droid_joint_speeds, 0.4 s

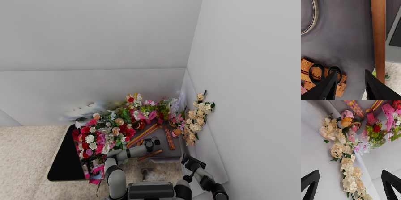R joints -160 153 -119 -142 -34 -58 -73, 196 -259 372, 77 -2 -64, 34 86 39, 89. L joints -39 22 -69 -108 -39 82 -80, 392 16 58, -1 2 -100, -99 -16 1, 37. Camera -74 4 1228, 67 -2 -74, -3 -100 0

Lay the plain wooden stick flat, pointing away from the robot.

[0.00, 0.00, 0.00, 0.00, 0.00, 0.00, 0.00, 0.01, -0.10, -0.35, 0.16, 0.43, 3.24, 0.22, 3.16, 0.51]
